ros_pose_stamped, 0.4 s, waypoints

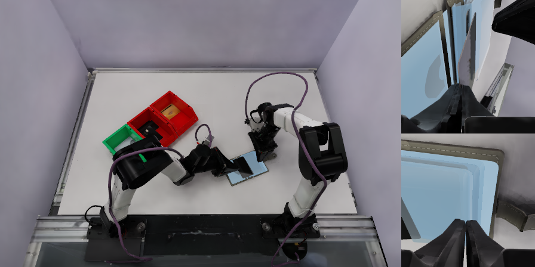R 262 -225 30, -7 18 -98, 35 -92 -20, 0. L 223 -126 30, 35 -84 -41, 16 -38 91, 2. Camera -166 12 948, 51 0 -86, 0 -100 0
right_pose: {position: {x: 0.2616, y: -0.2247, z: 0.0298}, orientation: {x: -0.978, y: -0.182, z: 0.020, w: 0.097}}
right_gripper: {position: 0.0000}
left_pose: {position: {x: 0.2235, y: -0.1259, z: 0.0299}, orientation: {x: 0.824, y: 0.165, z: 0.103, w: 0.532}}
left_gripper: {position: 0.0022}

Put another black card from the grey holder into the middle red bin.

right_pose: {position: {x: 0.2607, y: -0.2240, z: 0.0198}, orientation: {x: -0.978, y: -0.183, z: 0.025, w: 0.096}}
left_pose: {position: {x: 0.2179, y: -0.1102, z: 0.0345}, orientation: {x: 0.821, y: 0.158, z: 0.101, w: 0.539}}
left_gripper: {position: 0.0004}
